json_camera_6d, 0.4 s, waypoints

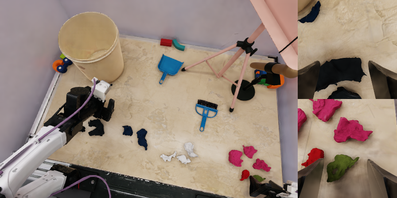R 458 331 649, 19 -63 75, 97 21 -7, 70. L -199 27 722, 33 -34 88, 87 46 -15, 79. Camera 755, 0 -33 -94
{"right": {"position": [0.458, 0.331, 0.649], "rotation": [0.117, -0.744, -0.658, 0.974, 0.214, -0.069], "gripper": 0.070}, "left": {"position": [-0.199, 0.027, 0.722], "rotation": [0.355, -0.821, -0.448, 0.874, 0.462, -0.153], "gripper": 0.079}}

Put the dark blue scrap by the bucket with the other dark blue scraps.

{"right": {"position": [0.458, 0.331, 0.649], "rotation": [0.117, -0.743, -0.658, 0.974, 0.214, -0.069], "gripper": 0.070}, "left": {"position": [-0.197, -0.023, 0.724], "rotation": [0.078, -0.726, -0.683, 0.987, 0.154, -0.051], "gripper": 0.080}}
